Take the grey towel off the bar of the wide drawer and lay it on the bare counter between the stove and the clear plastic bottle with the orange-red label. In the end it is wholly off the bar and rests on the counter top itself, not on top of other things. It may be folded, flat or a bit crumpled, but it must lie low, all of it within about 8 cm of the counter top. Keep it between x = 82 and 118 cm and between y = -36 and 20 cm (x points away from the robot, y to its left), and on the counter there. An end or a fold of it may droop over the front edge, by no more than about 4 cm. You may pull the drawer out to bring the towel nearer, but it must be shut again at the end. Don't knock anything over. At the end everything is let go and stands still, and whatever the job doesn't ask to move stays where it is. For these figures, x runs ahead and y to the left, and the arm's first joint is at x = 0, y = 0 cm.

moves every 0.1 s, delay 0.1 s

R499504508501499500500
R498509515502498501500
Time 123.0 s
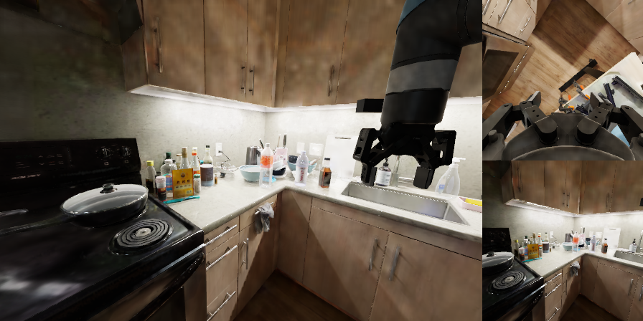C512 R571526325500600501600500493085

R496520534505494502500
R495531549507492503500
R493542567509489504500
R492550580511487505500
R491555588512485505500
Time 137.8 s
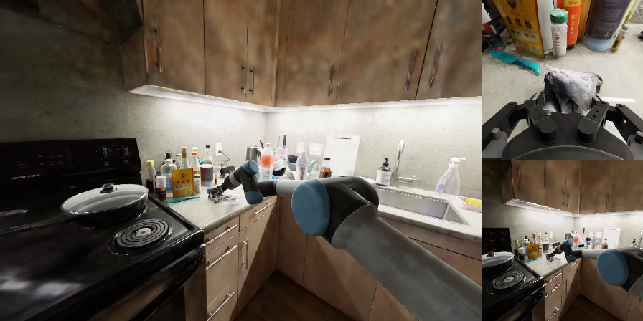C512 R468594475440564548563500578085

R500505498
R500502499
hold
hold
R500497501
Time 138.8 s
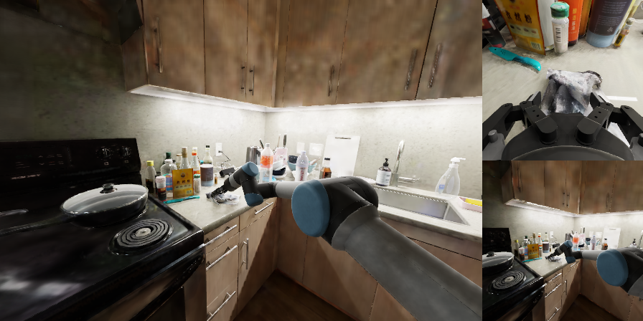C512 R468596474440565548563501578085

R527451479498500497500
R534438473498500496500
R539429468497500495500
R539430468497500495500
R537433469497500496500
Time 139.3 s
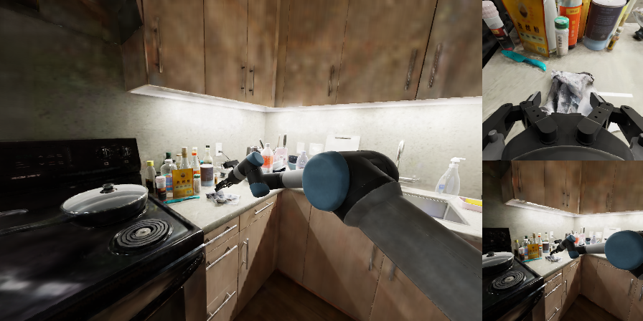C512 R477581467443568546563500578085

R531444474498500497500
R525455480498500497500
R518468486
R511479492
R507487496
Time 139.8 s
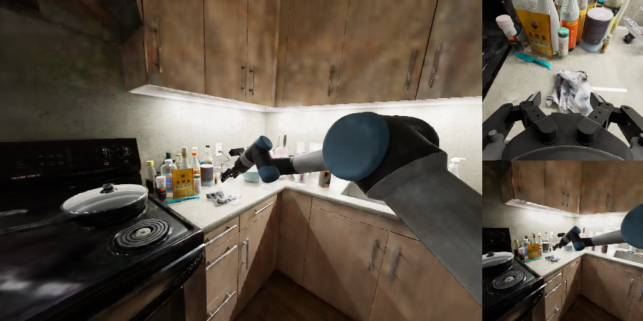C512 R484568460445571544562501578085

R505491498
R503493499
R503494500
R502495500
R502497500
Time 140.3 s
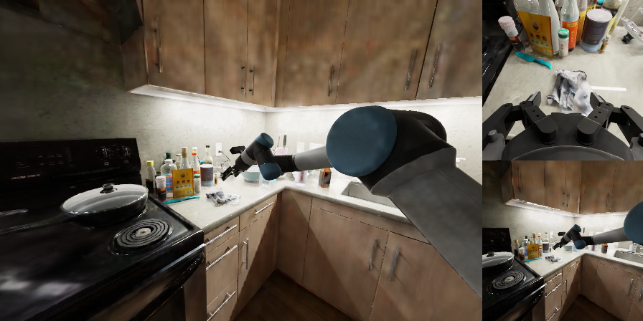C512 R485566460445571544562500578085

hold
hold
hold
hold
hold
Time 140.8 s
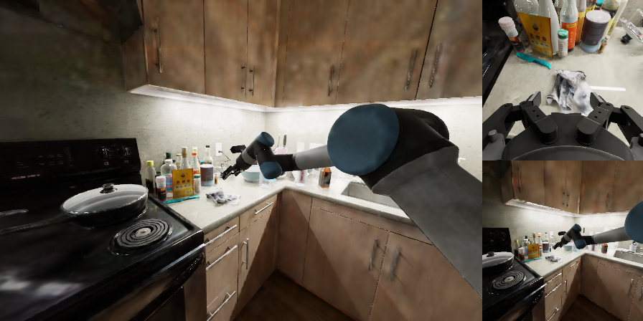C512 R485566460445571544563500578085

hold
hold
hold
hold
hold
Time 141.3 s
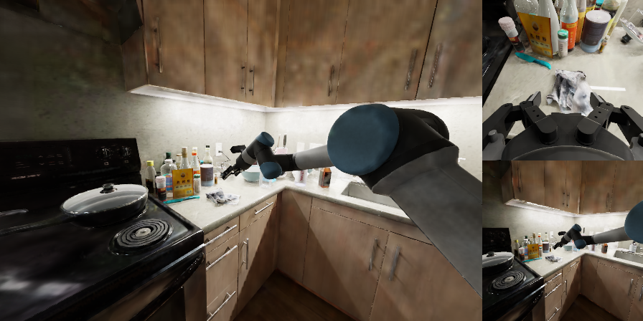C512 R485566460445571544563500578085

hold
hold
hold
hold
hold
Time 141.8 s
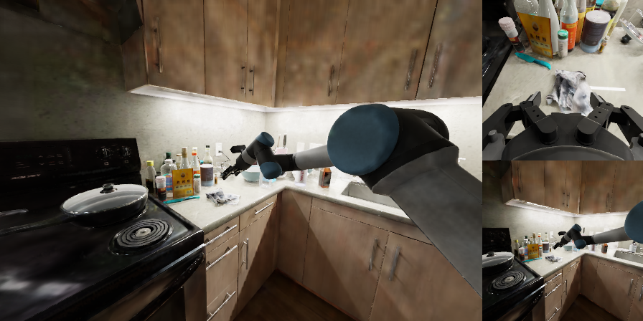C512 R485565460445571544563500578085

done
